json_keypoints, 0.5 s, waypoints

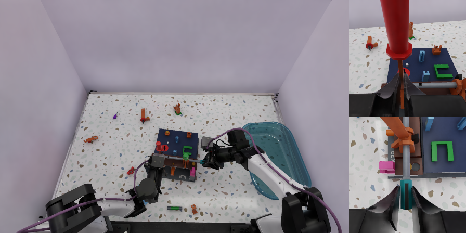R 265 -101 124, 11 82 -56, 99 -14 -2, 17. L 280 86 164, 99 -13 0, -13 -99 -1, 5. Camera -94 14 996, 56 1 -83, 1 -100 -1
{"right": {"points": [252.0, -199.9, 191.2, 246.7, -98.8, 124.2, 283.0, -104.1, 123.4]}, "left": {"points": [161.4, 101.8, 163.9, 278.7, 73.7, 164.2, 282.0, 98.4, 164.3]}}

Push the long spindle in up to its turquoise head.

{"right": {"points": [253.9, -191.0, 191.4, 258.4, -91.4, 123.9, 278.2, -94.2, 124.0]}, "left": {"points": [161.7, 101.1, 165.4, 279.2, 74.7, 166.1, 281.9, 94.5, 166.1]}}
